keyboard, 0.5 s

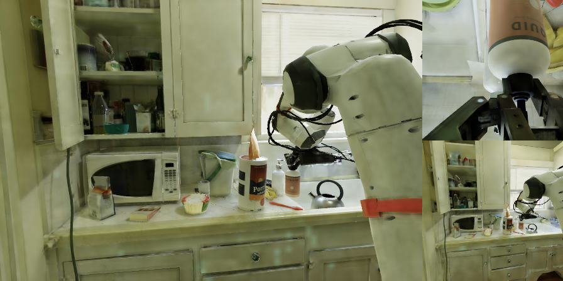R 384 234 1009, -7 74 66, -99 1 -12, 27. Camera 431, 0 10 99, 100 1 0

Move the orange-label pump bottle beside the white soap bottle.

> d2 f22 w39 x27
